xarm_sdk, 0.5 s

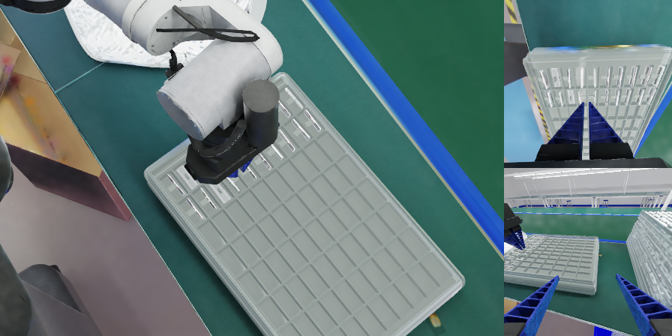R 234 -329 161, 93 23 -30, 23 -97 -2, 103. L 347 -31 107, 0 0 -100, 100 7 0, 10. Camera 191 -297 1105, 17 25 -96, 83 -56 0
right.set_servo_cartesian([234.1, -329.2, 160.9, -176.9, -72.4, 10.6])
right.set_gripper_position(850)
left.set_servo_cartesian([346.6, -30.8, 107.3, 179.7, 0.1, 94.2])
left.set_gripper_position(85)

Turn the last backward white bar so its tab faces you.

left.set_servo_cartesian([331.9, -35.2, 99.8, 179.8, 0.0, 94.0])
left.set_gripper_position(78)
